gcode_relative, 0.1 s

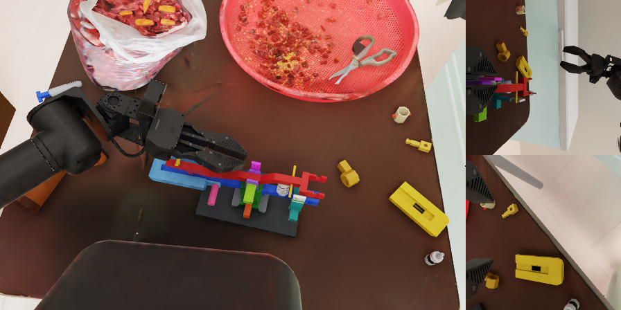R 436 -483 167, 31 32 -90, -73 68 -1, 76. L 399 -27 157, -13 -95 -28, -99 14 1, 13. Camera 73 -45 819, 45 4 -89, 9 -100 0

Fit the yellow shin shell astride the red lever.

T1 G91 G1 X-3.4 Y7.2 Z-9.2 A-1.8 B1.9 C-0.1 S85.8
T2 G91 G1 X3.8 Y14.0 Z1.2 A1.8 B0.6 C2.6 S13.9
